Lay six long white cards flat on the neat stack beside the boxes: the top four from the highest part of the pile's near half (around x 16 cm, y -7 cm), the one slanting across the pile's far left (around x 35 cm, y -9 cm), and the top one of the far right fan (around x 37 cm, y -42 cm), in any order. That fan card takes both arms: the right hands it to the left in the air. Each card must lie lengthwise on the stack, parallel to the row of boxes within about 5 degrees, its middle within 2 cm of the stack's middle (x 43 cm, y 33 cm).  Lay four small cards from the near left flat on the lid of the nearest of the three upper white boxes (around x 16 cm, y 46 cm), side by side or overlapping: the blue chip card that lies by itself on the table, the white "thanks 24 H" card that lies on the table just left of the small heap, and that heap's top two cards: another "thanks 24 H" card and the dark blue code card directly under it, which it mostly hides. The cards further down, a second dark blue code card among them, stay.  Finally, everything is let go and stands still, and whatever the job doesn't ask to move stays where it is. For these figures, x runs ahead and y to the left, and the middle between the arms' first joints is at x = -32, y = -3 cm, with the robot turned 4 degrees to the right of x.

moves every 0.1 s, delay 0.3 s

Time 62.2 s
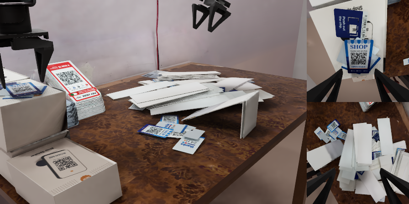C519 R538529501461591486467500594099e629473537 L437540398494600506584501555088e483468334

L534499550511525512500
L536503551511525512500
L538506550510525512500
L538506547510525512500
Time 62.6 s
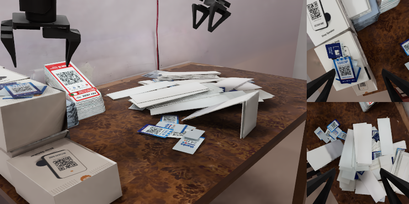C519 R538529501461591486467500594099e629473537 L443536414480595523594512532098e483468335

L535509541510525511500
L533511535510524511500
L528514529509523511500
L528515525509523511500e500518506
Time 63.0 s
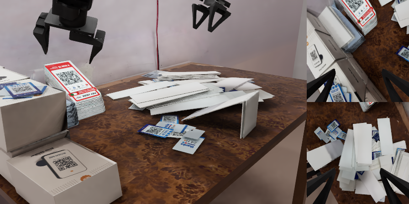C519 R538529501461591486467500594099e629473537 L453537435472583549595532501098e481473339

L525516523509523512500e500519506
L524515523510522511500
L519512524510521512500
L516517521509521512500
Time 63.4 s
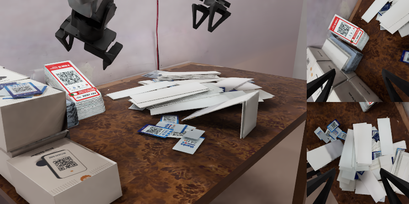C519 R538529501461591486467500594099e629473537 L462542446476569569583551477098e481478343

L516522519508520511500
L515521519509519511500
L515519520509520512500
L515520519508520512500
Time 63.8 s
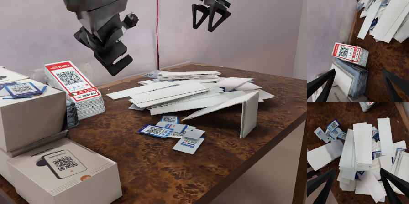C519 R538529501461591486467500594099e629473537 L468544456487555583564569465098e480483347

L513520520509519512500
L513521520509519512500
L513523519508520512500
L512522519508520512500
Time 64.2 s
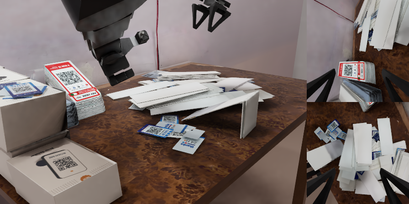C519 R538529501461591486467500594099e629473537 L474548466506539592536585462098e479490356

L509524519509519513500e506526530
L508526519509518513500e509528534
L503539513507514510500
L498552505505511509500
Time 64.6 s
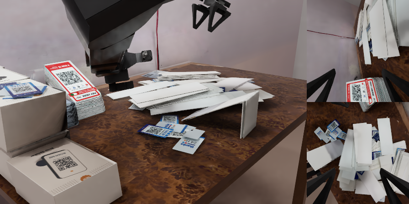C519 R538529501461591486467500594099e629473537 L481553475530529591507595468098e480498368

L493551497501505506500
L492544493498501504500
L494522492
L494512494
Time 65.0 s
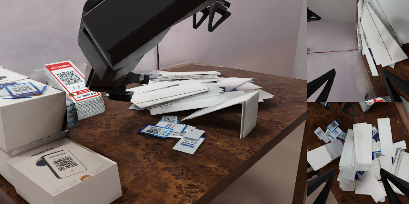C519 R538529501461591486467500594099e629473537 L484567481544522587490598480098e484508381

L501506496
L502505496
L502505497
L503505497
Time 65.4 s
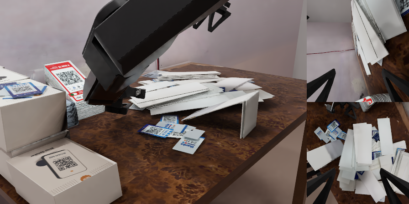C519 R538529501461591486467500594099e629473537 L482571480543524587489597479098e486511384

L502504497
L502503498
hold
hold
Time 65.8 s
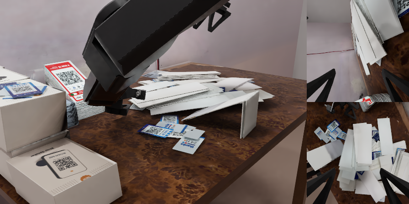C519 R538529501461591486467500594099e629473537 L482572479544524587488597479098e486512384

hold
R503510504501501495460 L500505501
R506521508503501491460 L499511502
R510541514505501484464 L499515504
R514556516506500479484 L498515504
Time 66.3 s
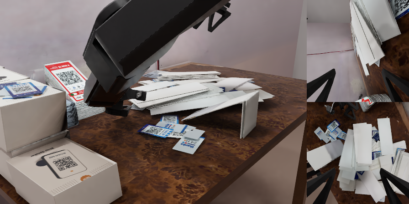C519 R539529502463592487467500594086e628473537 L483572479544524586488597479098e487513385

R515564520507501477500 L499508507
R518568520507502475500 L500503510
R518565517506502477500 L505499514
R514559516506502481500 L507498517
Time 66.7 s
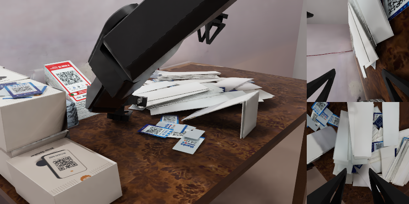C519 R543546509486599496468499595049e621475535 L483578480544525586488597478098e489515389

R510550511504502487500 L508498518
R506544506502501492500 L507497517
R504534501501500496500 L506497518
R502527499 L507497519
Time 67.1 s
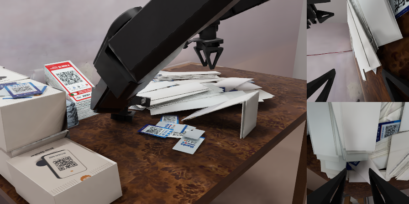C519 R548567515511599504470500595049e611482532 L486578485544524587489597478098e491516392

R502520497 L506497517
R501517497e490504495 L506497515
R502512496e492501497 L501497509
R502506498 L498497505
